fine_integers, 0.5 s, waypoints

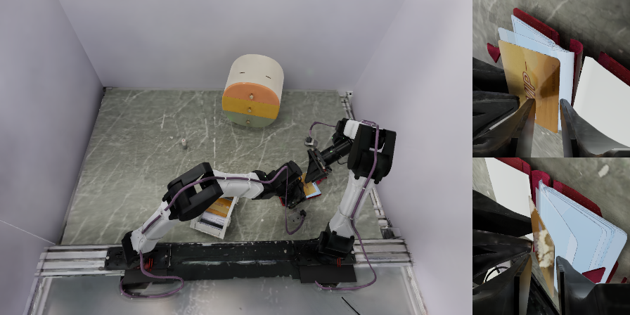R 263 -287 38, -25 74 -62, 20 -59 -78, 23. L 235 -251 33, 8 -74 -66, -22 64 -74, 19. Camera -175 35 938, 51 -5 -86, -3 -100 4
26349,-28671,3825,-22172,-3669,1729,2336,23510,-25056,3330,3631,-28233,12816,1943

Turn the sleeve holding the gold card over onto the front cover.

26266,-28646,4347,-22142,-3663,1776,2422,21720,-19945,9509,3850,-28589,11566,1394
